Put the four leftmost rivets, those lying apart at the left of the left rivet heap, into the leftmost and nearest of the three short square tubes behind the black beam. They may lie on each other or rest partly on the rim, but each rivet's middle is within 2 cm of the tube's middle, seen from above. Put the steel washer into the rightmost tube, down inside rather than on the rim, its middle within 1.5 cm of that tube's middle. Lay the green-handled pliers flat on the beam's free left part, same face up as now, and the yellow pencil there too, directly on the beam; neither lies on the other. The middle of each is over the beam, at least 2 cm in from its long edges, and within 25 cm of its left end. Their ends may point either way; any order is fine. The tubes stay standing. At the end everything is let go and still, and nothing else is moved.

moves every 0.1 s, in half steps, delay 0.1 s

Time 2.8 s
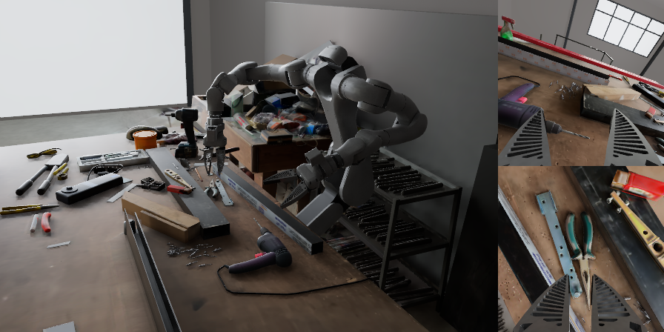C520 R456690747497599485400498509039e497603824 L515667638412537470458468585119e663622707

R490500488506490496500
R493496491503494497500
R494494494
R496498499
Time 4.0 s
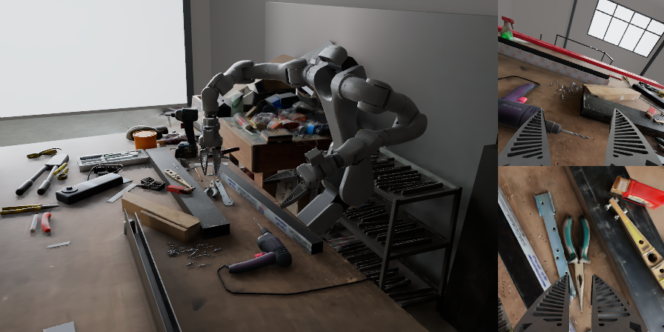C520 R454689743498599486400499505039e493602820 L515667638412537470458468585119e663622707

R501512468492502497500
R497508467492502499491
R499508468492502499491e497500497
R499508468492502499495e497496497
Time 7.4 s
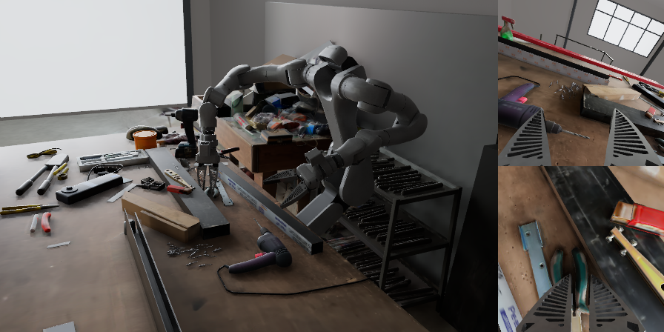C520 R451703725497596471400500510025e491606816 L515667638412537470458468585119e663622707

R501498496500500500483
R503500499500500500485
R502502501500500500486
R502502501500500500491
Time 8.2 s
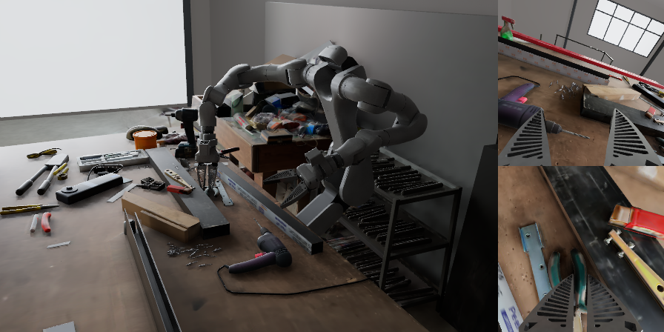C520 R451698725498596472400500509020e491603816 L515667638412537470458468585119e663622707

R498422499
R496424499
R494430498
R496458499
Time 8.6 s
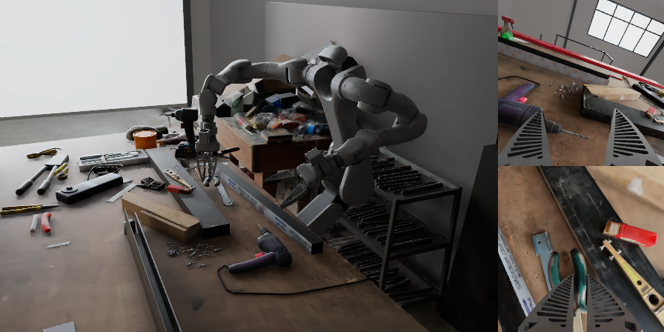C520 R451686725498596472400500509020e490599816 L515667638412537470458468585119e663622707

R496482499e497482501
R500496500e497488501
R492492497
R494494498
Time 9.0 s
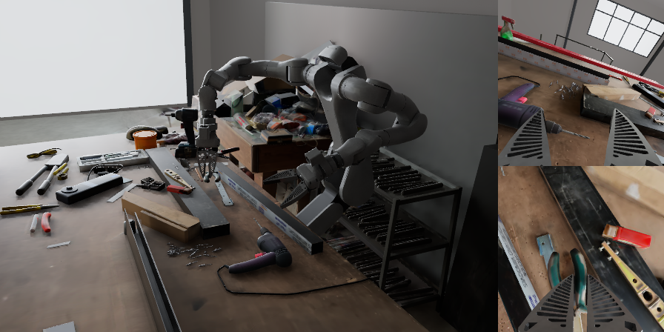C520 R451685725498596472400501509020e489596816 L515667638412537470458468585119e663622707

R496496499
R496496499
R496496499
R498498499
hold
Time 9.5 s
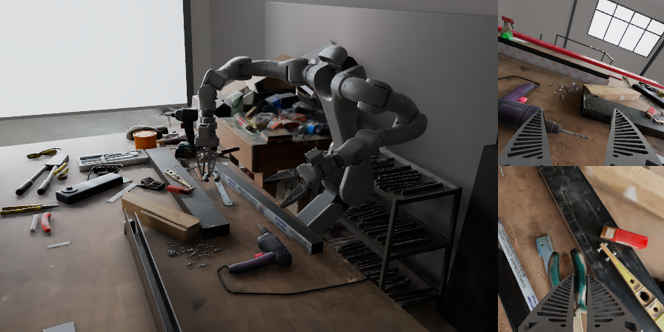C520 R451684725497596471400500509020e489596815 L515667638412537470458468585119e663622707

hold
R502500477500496500490
R503498456501494498490
R506494436501490498490
R507494428500488500490
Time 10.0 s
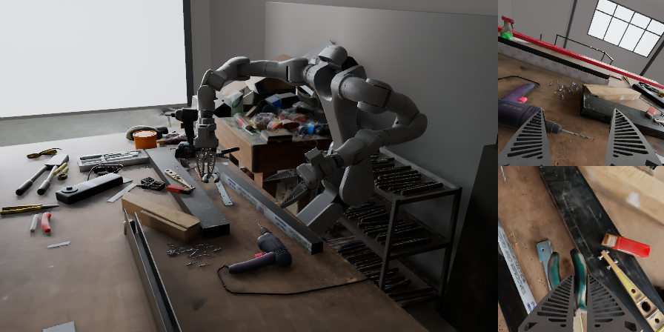C520 R451683716499596471400501505020e486596809 L515667638412537470458468585119e663622707

R505496438502488501490
R503496437502488501490e477480445
R504496431500488500490e479478441
R502488429497490501490
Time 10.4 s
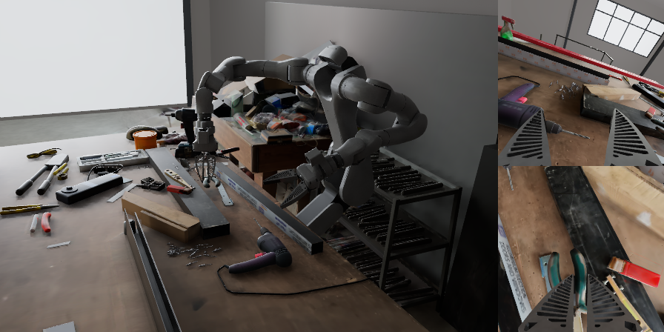C520 R452683703501596472400501497020e481594797 L515667638412537470458468585119e663622707

R506494430499490502490
R507500428500488500490
R505500434500488500490
R505498434500488500490
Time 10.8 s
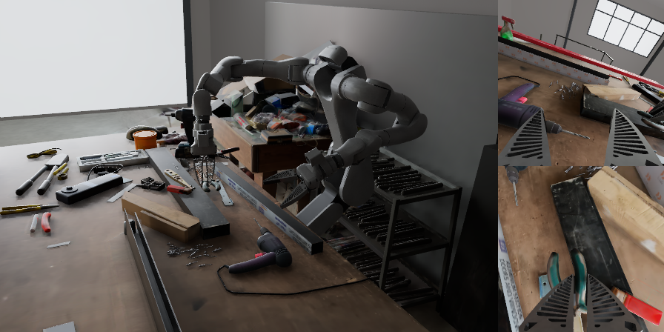C520 R453682691503596471400501491020e479593787 L515667638412537470458468585119e663622707

R505500427500488500490
R505500434500488500490
R507500434500488500490
R505500427499488502490
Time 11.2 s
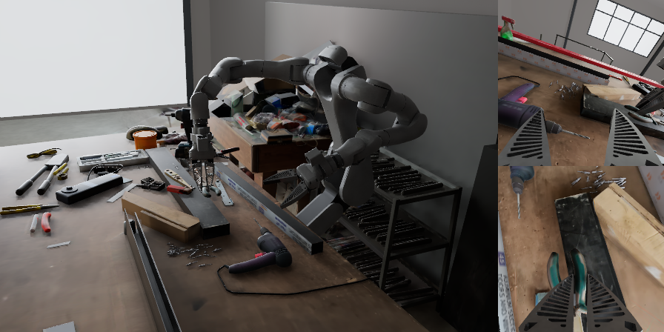C520 R453683678506596472401501483020e479592774 L515667638412537470458468585119e663622707

R506500432499490502490
R507502434502490501490
R506502430502488501490
R506500432500488500490
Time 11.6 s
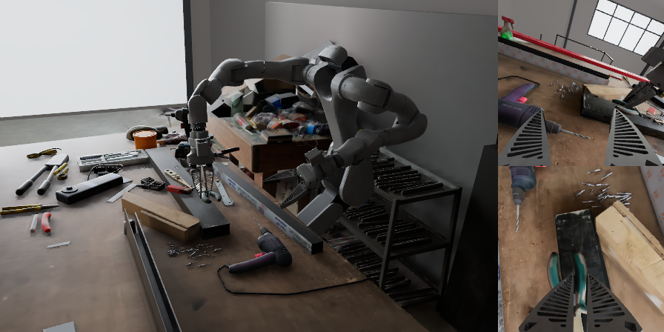C520 R454683665507596472403501477020e482592760 L515667638412537470458468585119e663622707

R507506432500488500490
R506512432499488502490
R512516436500488500490
R511512464500492500490
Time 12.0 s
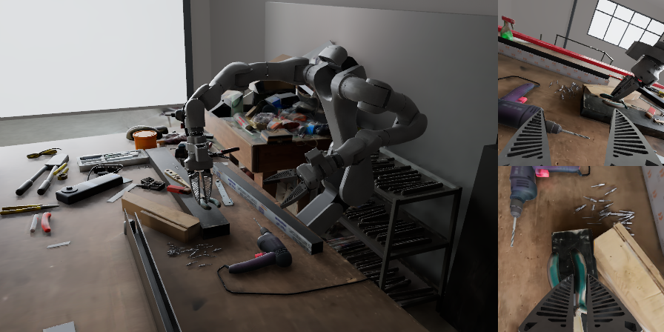C520 R454684652509596473405500469020e487594747 L515667638412537470458468585119e663622707

R508516471
R503522474
R507524475
R509520480
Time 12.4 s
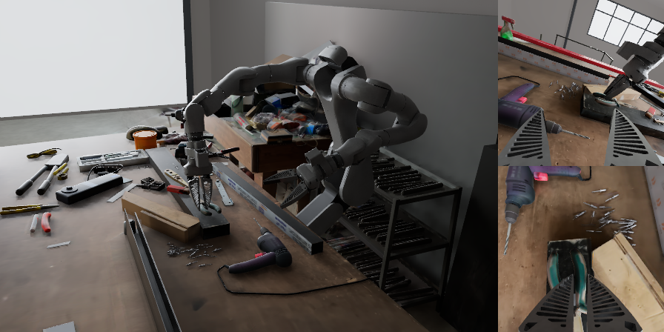C520 R455686646509596472405500468020e493598738 L515667638412537470458468585119e663622707

R506516483
R506512489
R506514496
R504516501e516514485
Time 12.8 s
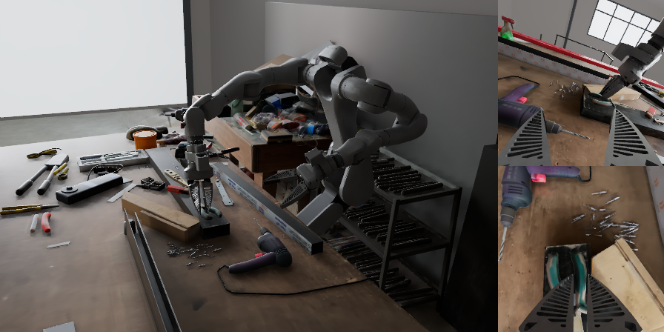C520 R455688644509596472405500468020e497601733 L515667638412537470458468585119e663622707

R503516503e516514486
R509518505
R505516504e510504491
R503512503e512502490
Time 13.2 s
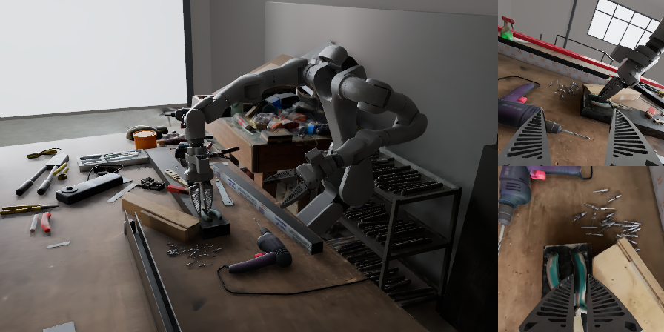C520 R455691644509596473405500468020e499603732 L515667638412537470458468585119e663622707

R505506498
R505510504e509500493
R503506503503500499514
R503506503503500499511
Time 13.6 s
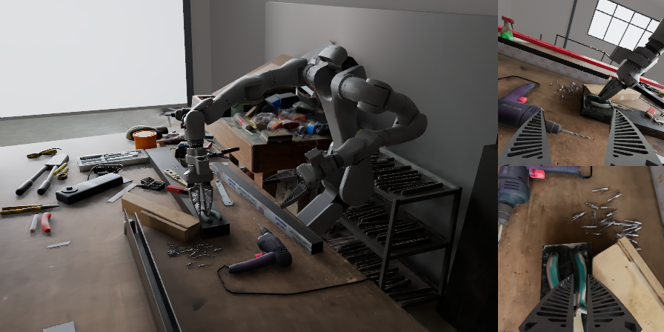C520 R455691644509596473405500468021e500604731 L515667638412537470458468585119e663622707

R504506501500500500508e497496501
R504506501e490494509
R500500500
R500500500
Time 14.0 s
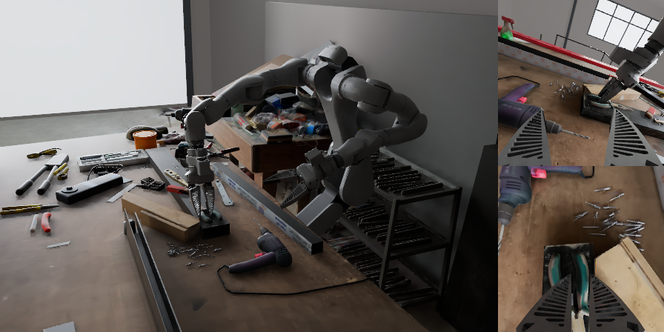C520 R456691643509596472406500467029e500603731 L515667638412537470458468585119e663622707

R505512504
R501504503
R502502501
R503502499e513502488
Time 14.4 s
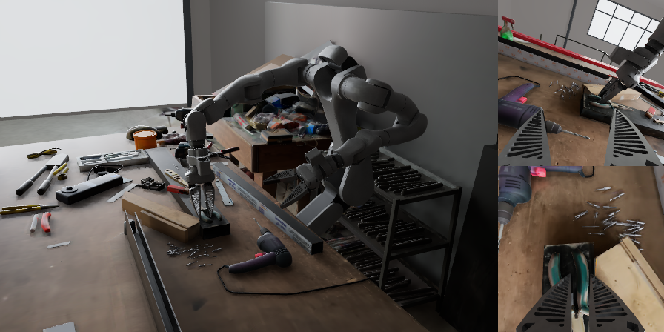C520 R456692644509596473406499467029e499603732 L515667638412537470458468585119e663622707

Re514502486
R505508504e510500489
Re508496490
hold
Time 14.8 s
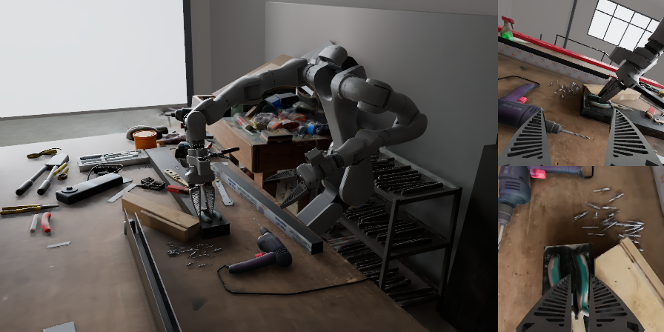C520 R456692643509596472405500468029e499604732 L515667638412537470458468585119e663622707

hold
hold
R499476504e492488504
R500450506e480474514
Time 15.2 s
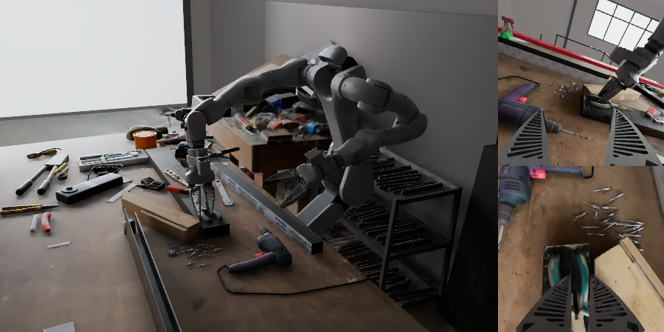C520 R457691644510596473405501467029e497603734 L515667638412537470458468585119e663622707

R488448532
R481462559502500501500
R476470561e448470573
R476478561501502503500e458472570
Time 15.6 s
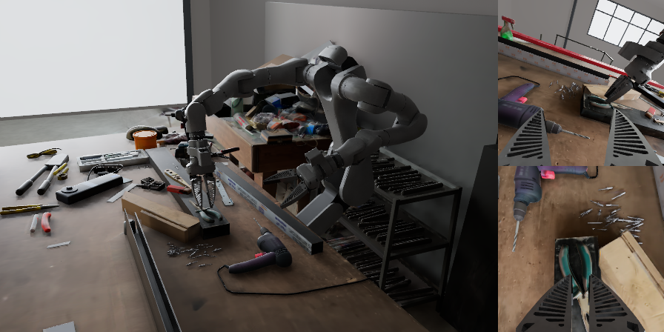C520 R457685653512596475406503467029e489599745 L515667638412537470458468585119e663622707

R472480566502502507500
R476484566
R476488566501502504500
R474488567501502504500
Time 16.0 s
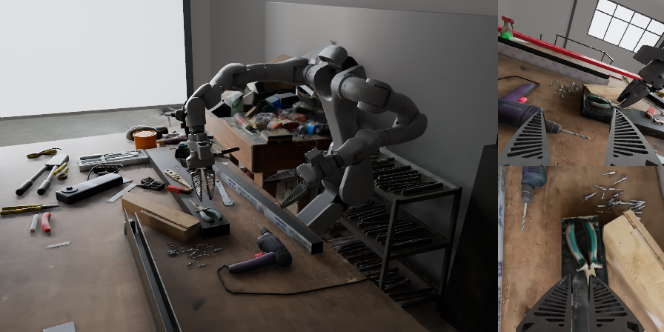C520 R455684667510597477406502467029e482595759 L515667638412537470458468585119e663622707

R474488565501502504500
R472488564501504504500
R472488564501502504500
R472488564501502504500
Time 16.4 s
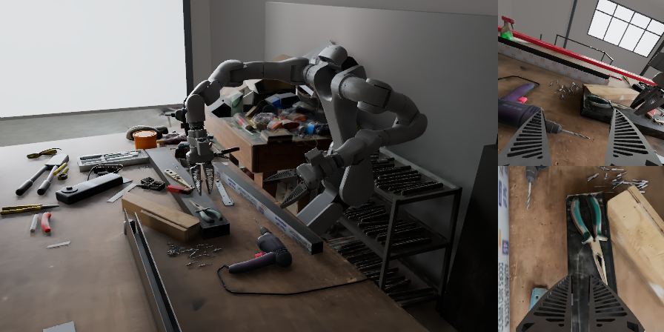C520 R453684682510597479405503468029e479593772 L515667638412537470458468585119e663622707

R473486563500502506500
R472486564502502507500
R469486563502502507500
R467486562500500506500
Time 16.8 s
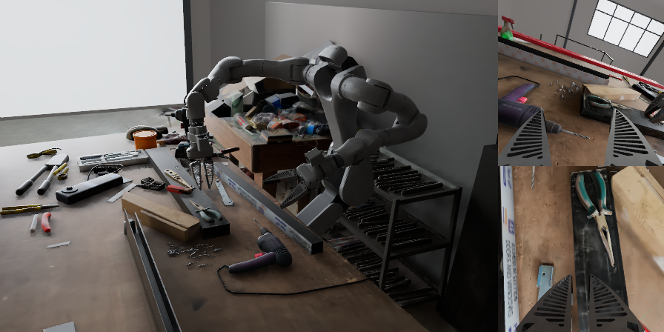C520 R452684697509598481405503470029e479592784 L515667638412537470458468585119e663622707

R468486565500500506500
R469486563502500507500
R469484563502500507500
R467484562499500508500
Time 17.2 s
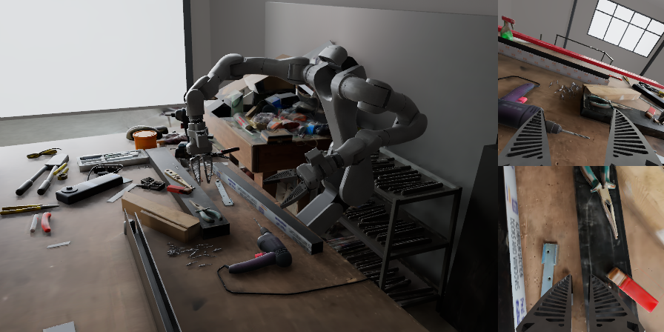C520 R450685711509598484405504470029e480590795 L515667638412537470458468585119e663622707

R467486562499500508500
R468486565502500507500
R465486566502500507500
R465484562501500509500
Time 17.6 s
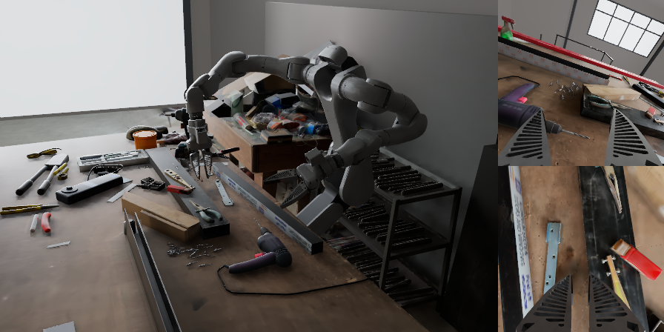C520 R448685726509598485404504471029e484589806 L515667638412537470458468585119e663622707

R466486564501500509500
R467486567502498507500
R465486566502498507500
R465486566501500509500
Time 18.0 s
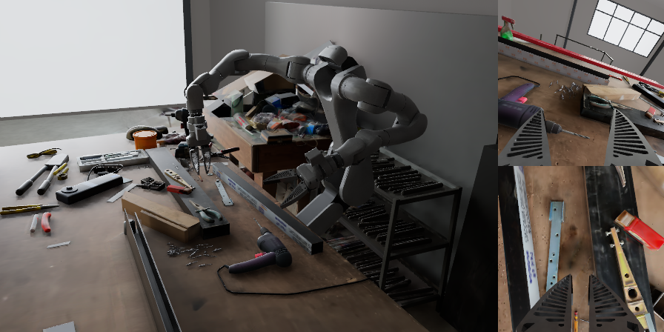C520 R446685740508599487404504471029e488588815 L515667638412537470458468585119e663622707

R465488568503500510500e524486539
R465488568504500508500e524486534
R459482562503498510500
R460490569503500510500
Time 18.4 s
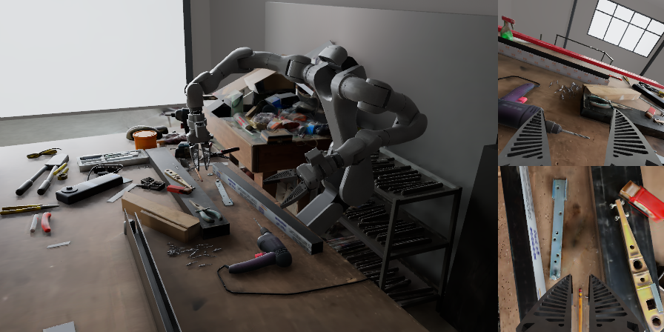C520 R444686754508599489404504472029e493587823 L515667638412537470458468585119e663622707

R465496568503500510500
R467500569504500508500
R468502565504498508500
R466502560504500508500
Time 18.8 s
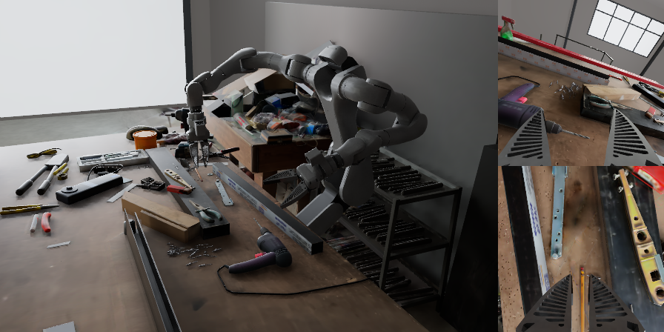C520 R442689768506599490404504473029e499588829 L515667638412537470458468585119e663622707

R470498547504500508500e512488513
R471498539504498508500e507484509
R460484524500498511500
R465488521501498509500
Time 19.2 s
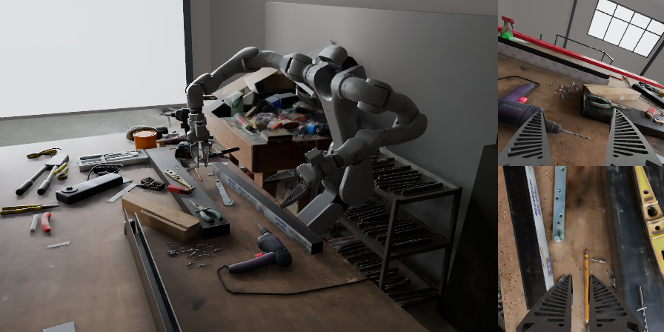C520 R441691775506599491404504473029e502587831 L515667638412537470458468585119e663622707

R468494523504498508500
R471494521504498508500
R474494518504498508500e500482500
R474494518504498508500e498476499
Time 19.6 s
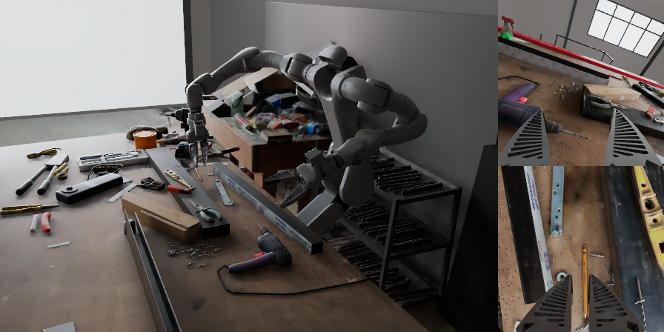C520 R442694779507599493404505474029e502587832 L515667638412537470458468585119e663622707

R462478505501498509500
R466482505501498509500
R475490510502498507500
R476490508502496507500
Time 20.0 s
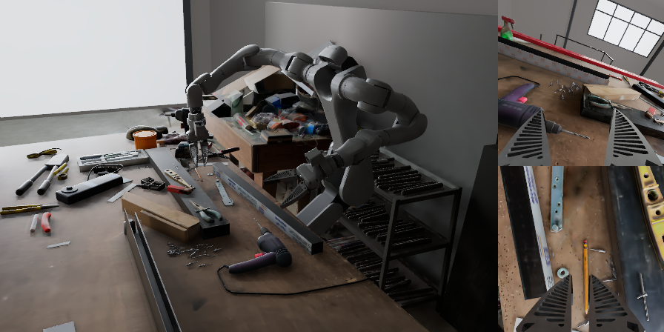C520 R440693780506599492403503474029e503584832 L515667638412537470458468585119e663622707

R472488507502496507500e495482496
R475488506504498508500e494482494
R465478496501496509500
R471484498502498507500
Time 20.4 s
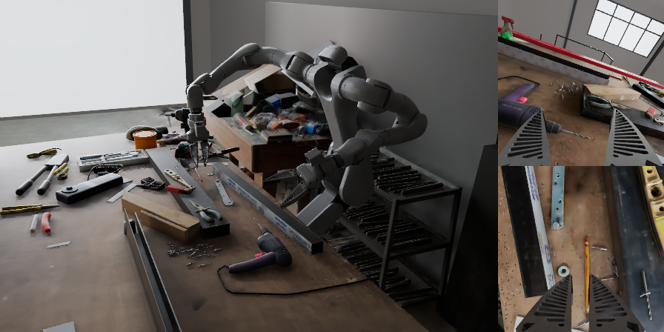C520 R439692780505600492404502474029e503583832 L515667638412537470458468585119e663622707

R475486499502498507500
R487496506
R491496501
R493496502
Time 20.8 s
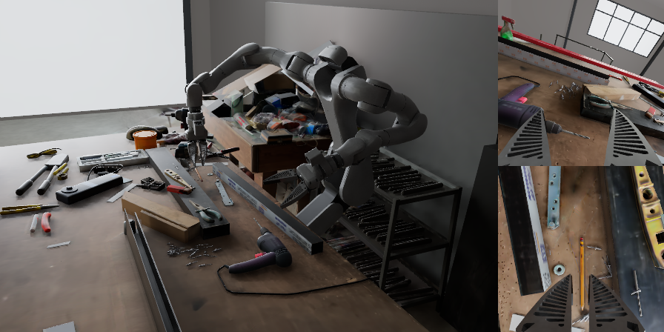C520 R437692780503600493404501473029e502583832 L515667638412537470458468585119e663622707

R495498502
hold
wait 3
R501514496500500500495
R503530492500500500495
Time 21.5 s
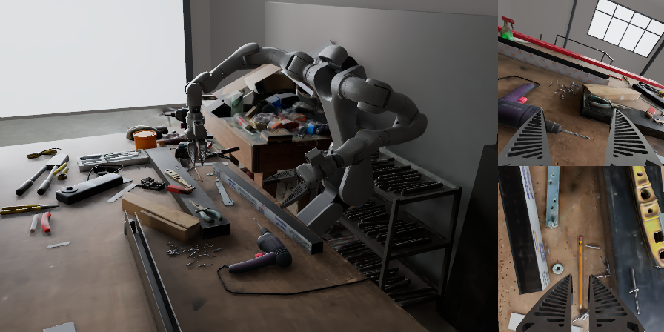C520 R437692780502600493404500473027e502583832 L515667638412537470458468585119e663622707

R508546490501500498494
R510552489
R511542493
R510530497
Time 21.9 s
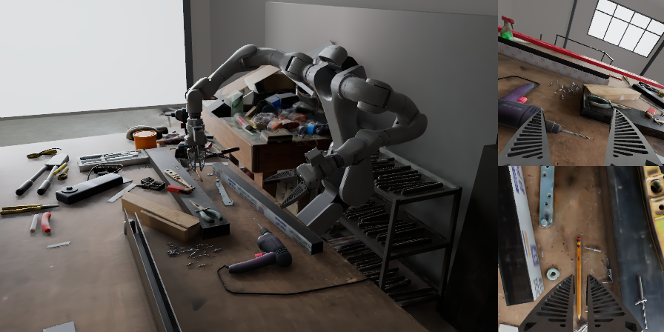C520 R437700779502600494404500473021e500585830 L515667638412537470458468585119e663622707

R506518496
R506512496e495492496
R505510493e495490496
R500504494
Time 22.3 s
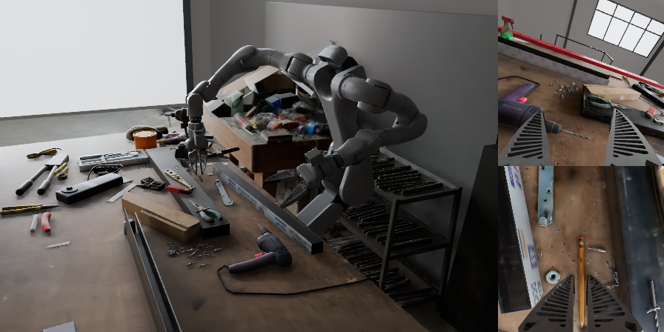C520 R438703779503600494404501473021e499585829 L515667638412537470458468585119e663622707

R502504494
R503504497
R505504498498500499495
R508504496498500499495
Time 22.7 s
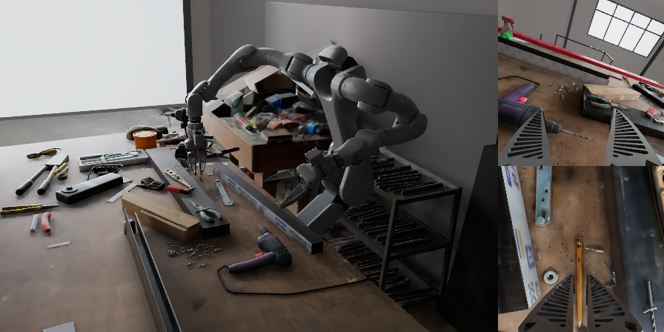C520 R437703779502600494404500473019e499584829 L515667638412537470458468585119e663622707

R508504496499500497494
R501502496498500499494
R503502499500500500495
R503502499500500500495
